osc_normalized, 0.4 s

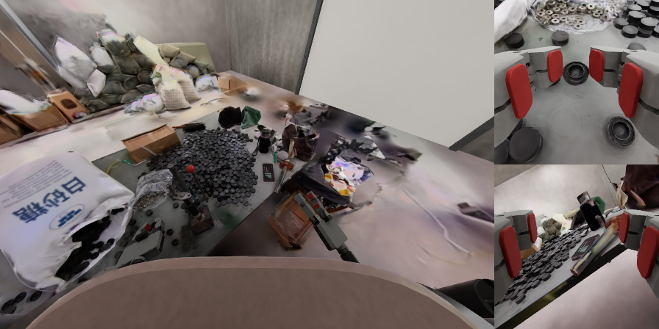R 456 -307 132, 92 39 10, 38 -76 -53, 106. L 330 522 51, 72 42 -56, 50 -87 0, 32. Base. Camera 76 1 823, 66 1 -75, 0 -100 -1

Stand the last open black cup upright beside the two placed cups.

[0.000, 0.000, 0.000, 0.000, 0.000, 0.000, -1.00, 0.147, -0.219, 0.039, 0.034, 0.047, -0.097, 0.41, 0.000, 0.000, -0.002]
